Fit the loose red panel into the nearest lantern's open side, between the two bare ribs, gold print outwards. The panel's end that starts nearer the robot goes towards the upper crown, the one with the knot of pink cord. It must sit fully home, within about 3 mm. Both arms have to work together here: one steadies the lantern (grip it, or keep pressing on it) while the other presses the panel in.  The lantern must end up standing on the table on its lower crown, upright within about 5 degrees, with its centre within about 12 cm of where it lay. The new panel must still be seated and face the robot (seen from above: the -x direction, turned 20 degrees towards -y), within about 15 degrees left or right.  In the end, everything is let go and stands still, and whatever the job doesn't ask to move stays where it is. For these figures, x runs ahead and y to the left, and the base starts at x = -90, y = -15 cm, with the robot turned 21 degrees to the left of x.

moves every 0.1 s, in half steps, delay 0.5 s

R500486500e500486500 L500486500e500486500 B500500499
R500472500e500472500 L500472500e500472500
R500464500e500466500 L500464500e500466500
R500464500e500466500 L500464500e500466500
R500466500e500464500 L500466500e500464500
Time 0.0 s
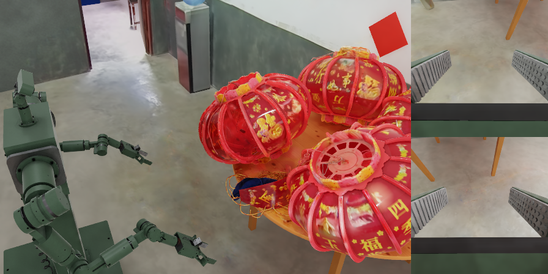C534 R513852534566569528538500407087e389800474 L420861721568567530540501408086e289802671 E500534

R500466500e500464500 L500466500e500464500
R500464500e500464500 L500464500e500464500
R500464500e500466500 L500464500e500466500
R500466500e500466500 L500464500e500466500
R500466500e500464500 L500464500e500464500
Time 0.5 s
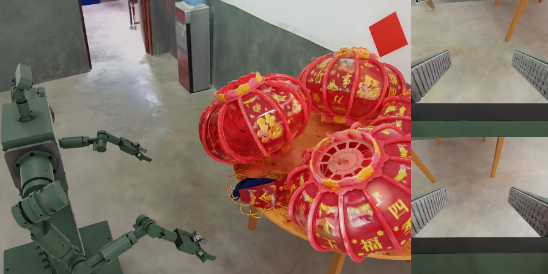C534 R513844534567569528538500407086e389793474 L420853721568567530540501408086e289796671 E500534

R500464500e500464500 L500464500e500464500
R500464500e500464500 L500466500e500464500
R500464500e500466500 L500466500e500466500
R500464500e500466500 L500464500e502466501
R500466500e500464500 L502464501e502464501
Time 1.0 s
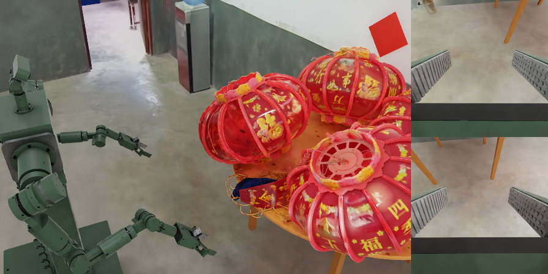C534 R513835534566569528538500407086e389784474 L420844721568567530540501408086e289787671 E500534

R500466500e500464500 L502464501e500464500
R500464500e500464500 L500464500e500464500
R500464500e500466500 L500464500e500466500
R500466500e500466500 L500464500e500466500
R500466500e500464500 L500466500e500464500
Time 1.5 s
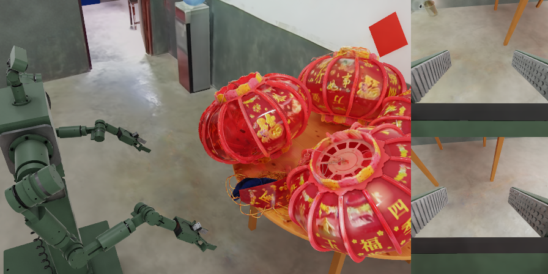C534 R513826534567569528538500407086e389775474 L420835721568567530540501408086e289777671 E500534

R500464500e500464500 L500466500e500464500
R500464500e500466500 L500464500e500466500
R500464500e500466500 L500464500e500466500
R500464500e500464500 L500464500e500464500
R500466500e500464500 L501464498e500464500
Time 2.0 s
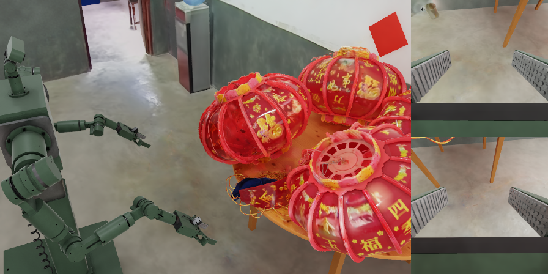C534 R513817534566569528538500407086e389766474 L420826721568567530540501408086e289769671 E500534

R500466500e500464500 L501466498e500464500
R500464500e500464500 L500466500e500464500
R500464500e500466500 L500464500e500466500
R500466500e500466500 L500464500e500466500
R500466500e500464500 L500466500e500464500
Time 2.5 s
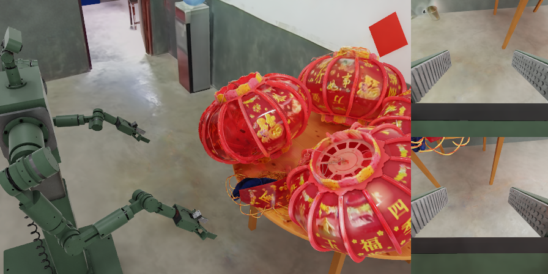C534 R513809534567569528538500407086e389758474 L420818721568567530540501408086e289761671 E500534

R500464500e500464500 L500464500e500464500
R500464500e500464500 L500464500e500464500
R500466500e500466500 L500466500e500466500
R500464500e500466500 L500464500e500466500
R500464500e500464500 L500464500e500464500
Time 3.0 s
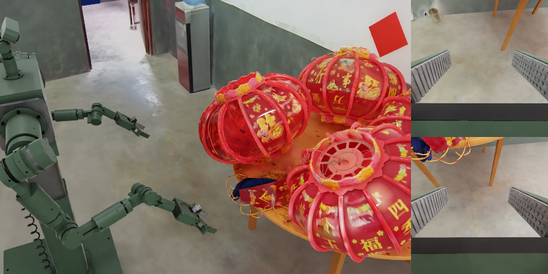C534 R513800534566569528538500407086e389749474 L420809721568567530540501408086e289752671 E500534

R500466500e500464500 L500464500e500464500
R500466500e500466500 L500466500e500466500
R500464500e500466500 L500466500e500466500
R500464500e500464500 L500464500e500464500
R500464500e500464500 L500464500e500464500
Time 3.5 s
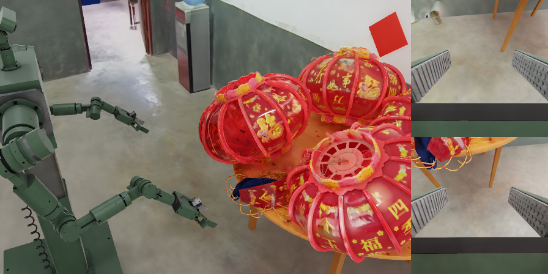C534 R513791534566569528538500407086e389740474 L420800721568567530540501408086e289742671 E500534

R500464500e500464500 L500464500e500464500
R500466500e500464500 L500466500e500464500
R500466500e500466500 L500466500e500466500
R500474500e500476500 L500474500e500476500
R500488500e500488500 L502488501e500488500
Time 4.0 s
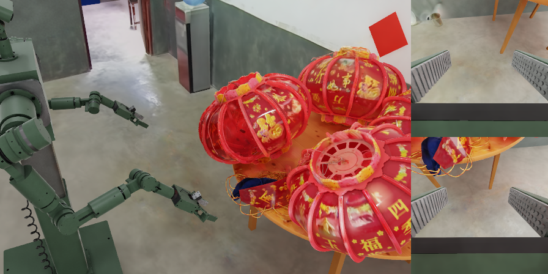C534 R513783534566569528538500407086e389732474 L420792721568567530540501408086e289735671 E500534

Re500494500 Le500494500
Re500494500 Le500494500
Re499494502 Le500494500
Re499494502 Le500494500
hold
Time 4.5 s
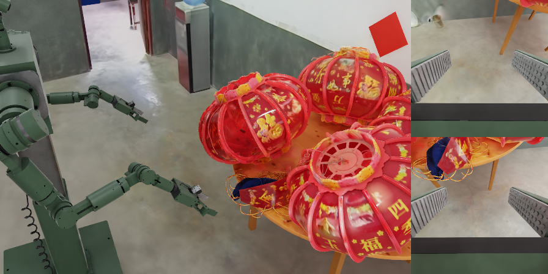C534 R513776534566569528538500407086e389726474 L420785721568567530540501408086e288728672 E500534

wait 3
L492498509500498500500e494498504
L471494533499492497500e477496514
L444488565497486497500e453492528
L422478591498480495500e436486542
L409460607499476491500e420476550
L404438611500478489500e411464560
L409414605502480486500e405450568
L425392588501484483500e405436575
L445376561500490480500e414422579
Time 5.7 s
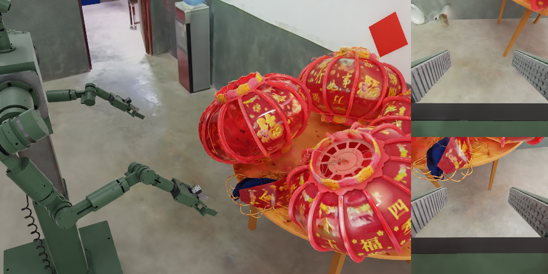C534 R513776534566569527538500407086e389726474 L407781737566565537552497414086e277724680 E500534

L472364529499496478500e425412579
L497366492493504480500e441406577
L518372453491512481500e457402575
L533384423488518482500e473404569
L538406397484522487500e488410562
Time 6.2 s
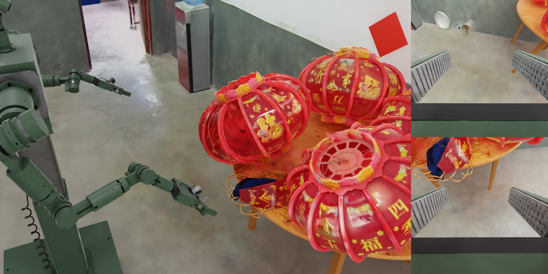C534 R513776534566569527538500407086e389726474 L388751760570553548563485424086e256709698 E500534

L537424383482522490500e502420555
L532442381482520492500e510432548
L523458392485518496500e513444536
L514474417487514499500e511460524
L508486451492510499500e507478514
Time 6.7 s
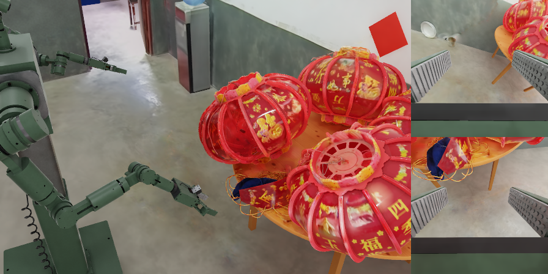C534 R513776534566569528538500407086e389726474 L395719742584545531548465420086e246686717 E500534

L502494481e501492503
hold
hold
hold
hold
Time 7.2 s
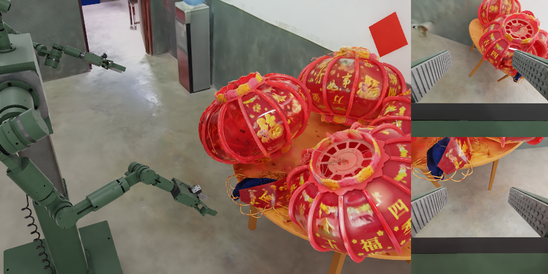C534 R513776534566569528538500407086e389726474 L400711720589544514536454419086e248674725 E500534

R496498509e501498503
R486494538505498504500e508498508
R471488572509496508500e517494516
R457482601510496511500e523492523
R439478626511494516500e530488530
R420472640510492517500e534486537
R401470645509492519500e535482541
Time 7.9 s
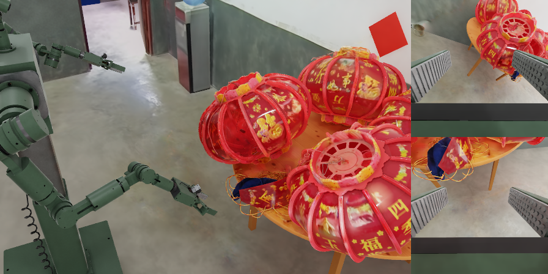C534 R512776538565570529539502408086e391725475 L399711720589544514536454419086e248673725 E500534

R384474638504492521500e537478546
R371476623499492522500e540474550
R364480605495494517500e537472551
R361488580487494514500e536468553
R369494551483496510500e535464554
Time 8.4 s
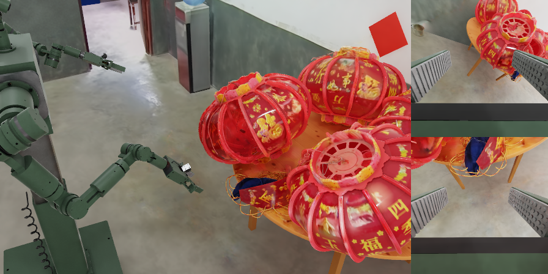C534 R488770576549577539542519411086e399721485 L400711720589544514536454419086e248673725 E500534

R381498523479500504500e531464550
R398502500477502499500e526462550
R420504479475504493500e523462547
R440504463474506489500e520464544
R458500456477508483500e517466538
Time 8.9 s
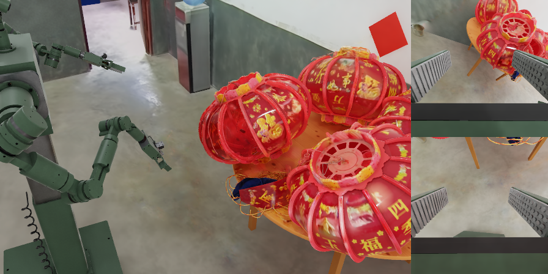C534 R451767597536588531542515410086e409713498 L400711720589544514536454419086e248673725 E500534

R477498451480508481500e513470532
R491494455484506482500e510474526
R497492462487506484500e507480520
R501492472490504487500e504484517
R501496483494502493500e502490510
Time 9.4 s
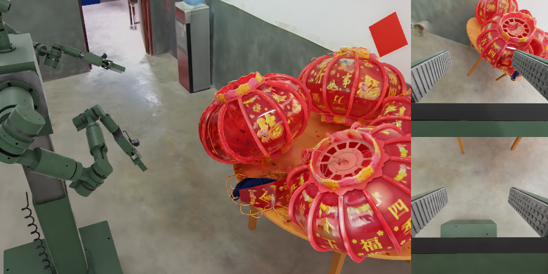C534 R433769588546589507536489407086e414705510 L400711720589544514536454419086e248673725 E500534

R500498496e501496503
hold
hold
hold
hold
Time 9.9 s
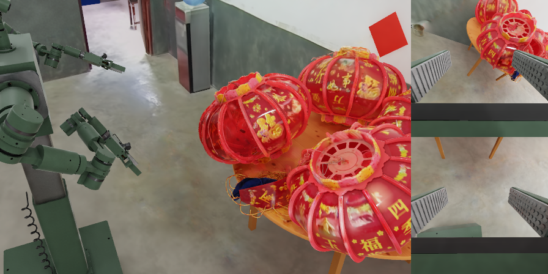C534 R432767580555583497530477408086e416700515 L400711720589544514536454419086e248673725 E500534

B504498500
B508495501
B512492502
B515490502
B516489502
B516489503
B516489503
B516489503
B516489503
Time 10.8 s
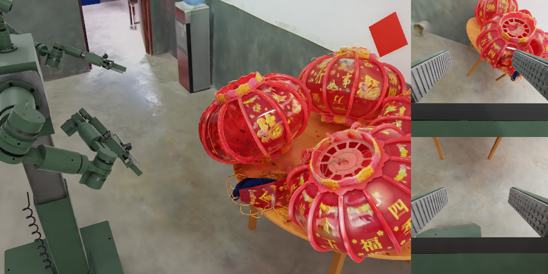C534 R434767579555583497530477408086e419700515 L402711719589544514536454419086e250673725 E500534

B516489503
B516490503
B516490502
B516490502
B516489503
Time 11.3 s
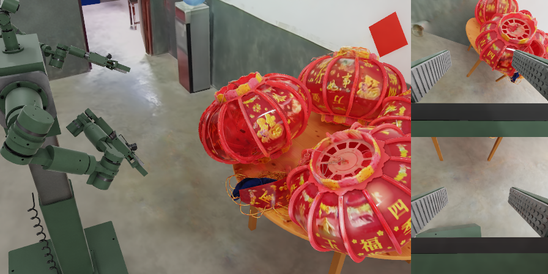C534 R441767579556583497531477408086e425700514 L407711719589544514536454419086e256673723 E500534

B516489503
B516489503
B516489503
B516489503
B516489503
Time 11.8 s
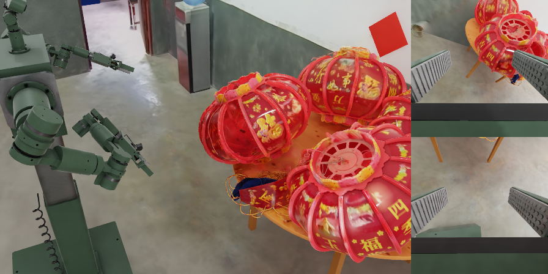C534 R447767579556583498531477408086e432700514 L413711718588544515537454419086e261673722 E500534

B516489503
B516489503
B516489503
B516489503
B516489502
